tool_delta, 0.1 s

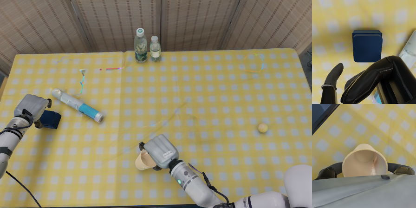R -31 768 124, -50 85 -19, -59 -17 79, 67, tips -17 87 131, -25 143 137, -30 87 92, -42 91 72, -59 88 68. L -451 778 291, 8 100 -1, 16 -1 99, 74, tips 9 79 133, 24 141 140, 32 81 94, 39 80 74, 53 87 60. Camera 872, -1 92 40, 100 1 0

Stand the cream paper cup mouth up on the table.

R500500500500500500497t500500500 L506504500501503500506t500500500i500500500
